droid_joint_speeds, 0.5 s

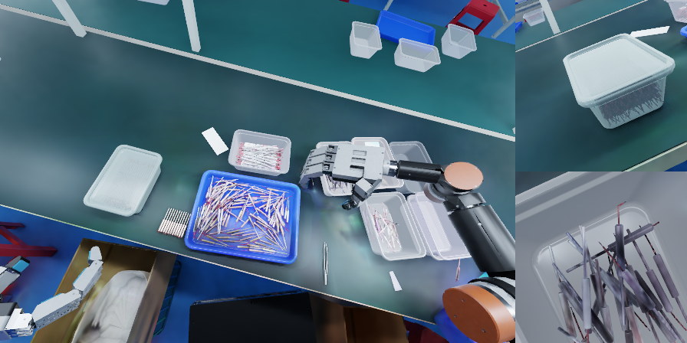R joints 155 -95 88 22 -117 62 -80, 530 -254 47, -19 -26 -95, -83 -47 30, 108, tips -101 -44 147, -142 -171 142, -115 -191 139, -84 -205 137. L joints -94 -52 -122 92 -102 -129 -27, 391 472 107, 94 -1 -35, -1 -100 1, 107, tips -104 45 145, -136 173 142, -106 187 141, -75 199 139. Camera 348 62 631, 41 -12 -90, -9 -99 10

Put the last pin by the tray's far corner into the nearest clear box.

[-0.03, 0.03, 0.03, 0.02, 0.05, 0.12, -0.09, 0.23, 0.000, 0.000, 0.000, 0.000, 0.000, 0.000, 0.000, 0.000, 0.000, -0.002, -0.002, -0.001, 0.00, 0.00, 0.00, 0.00, 0.00, 0.00, 0.00, 0.25, 0.000, 0.000, 0.000, 0.000, 0.000, 0.000, 0.000, 0.000, 0.000, 0.000, 0.000, 0.000]
